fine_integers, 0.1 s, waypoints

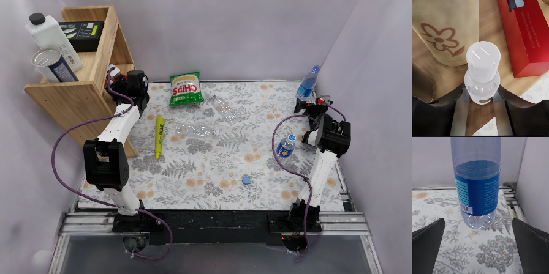R 577 -469 66, 99 -1 15, -1 -100 0, 89. L 463 408 241, 53 80 -29, 84 -55 0, 31. Camera -167 29 961, 51 1 -86, 0 -100 -1
57701,-46938,6585,20379,-79,23816,8927,46307,40835,24077,-18908,-10180,-14063,3093

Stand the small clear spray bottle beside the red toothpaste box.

57735,-46943,6666,20325,42,23958,8960,46129,40857,24106,-18821,-10230,-14049,5952
